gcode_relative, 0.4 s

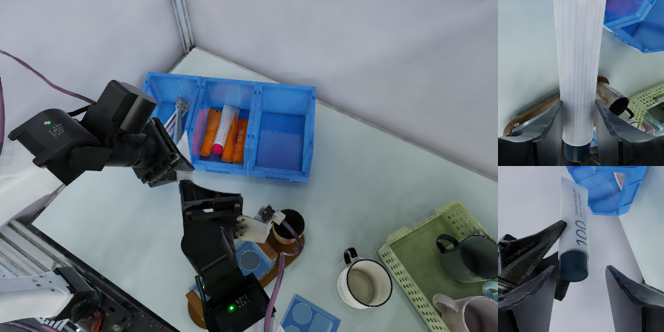R 275 187 218, 66 65 -37, -39 -13 -91, 47. L 312 234 215, 50 -5 -86, 75 -48 46, 27. Camera 149 -28 770, 38 24 -89, 52 -86 -2

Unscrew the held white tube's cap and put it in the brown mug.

T1 G91 G1 X-0.7 Y-0.6 Z-0.2 A0.0 B0.0 C0.0 S47.5
T2 G91 G1 X-1.8 Y0.1 Z-0.9 A0.4 B0.5 C-0.1 S0.0
